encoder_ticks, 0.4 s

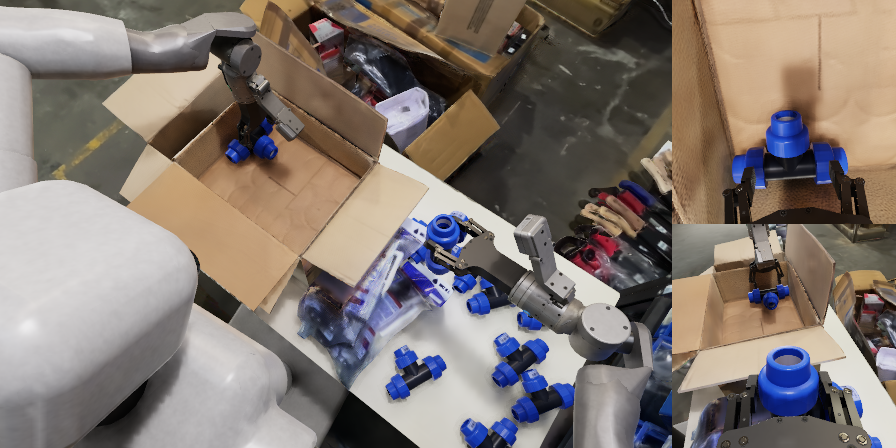R joints 59 84 -79 -94 71 -7 59, 396 -222 401, 24 92 -30, 96 -27 -7, 56. L joints -104 38 127 -81 -31 27 -62, 474 241 250, 0 0 -100, -99 11 0, 71. Camera 108 -176 1058, 30 18 -94, 50 -86 0
2719,3000,1148,976,2851,1964,2724,56,861,2475,3491,1123,1699,2355,1341,71

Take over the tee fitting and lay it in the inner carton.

2717,3002,1186,982,2995,1993,2772,15,861,2475,3491,1123,1699,2355,1341,72
